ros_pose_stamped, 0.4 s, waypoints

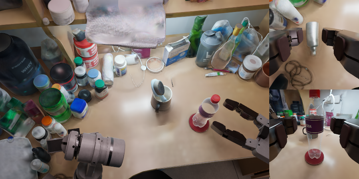R 339 -332 182, 69 72 -6, 72 -69 -3, 100. L 353 257 74, 31 20 -93, 4 -98 -19, 62. Camera 71 50 991, 46 -7 -88, -15 -99 0
right_pose: {position: {x: 0.3387, y: -0.3318, z: 0.1820}, orientation: {x: -0.676, y: -0.274, z: -0.624, w: 0.279}}
right_gripper: {position: 0.1003}
left_pose: {position: {x: 0.3528, y: 0.2574, z: 0.0742}, orientation: {x: -0.982, y: -0.005, z: -0.160, w: 0.099}}
left_gripper: {position: 0.0622}

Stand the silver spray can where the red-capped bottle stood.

right_pose: {position: {x: 0.3387, y: -0.3320, z: 0.1818}, orientation: {x: -0.676, y: -0.274, z: -0.624, w: 0.279}}
right_gripper: {position: 0.1006}
left_pose: {position: {x: 0.3498, y: 0.2547, z: 0.0714}, orientation: {x: -0.983, y: -0.003, z: -0.156, w: 0.096}}
left_gripper: {position: 0.0653}
